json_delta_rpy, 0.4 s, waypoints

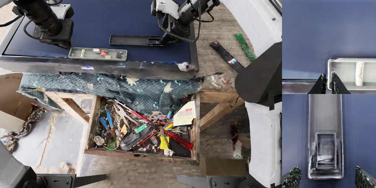R 476 -72 147, 9 54 -84, 100 -5 7, 64. L 426 253 146, 18 -2 -98, -5 -100 1, 10. Camera 53 2 552, 43 0 -90, 1 -100 0

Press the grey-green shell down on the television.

{"right": {"position": {"x": -44.6, "y": -54.0, "z": 61.6}, "rotation": {"roll": -0.3, "pitch": 1.9, "yaw": -13.0}, "grip": 0.69}, "left": {"position": {"x": -63.8, "y": 40.2, "z": 61.0}, "rotation": {"roll": 0.0, "pitch": -1.7, "yaw": 0.0}, "grip": 0.09}}
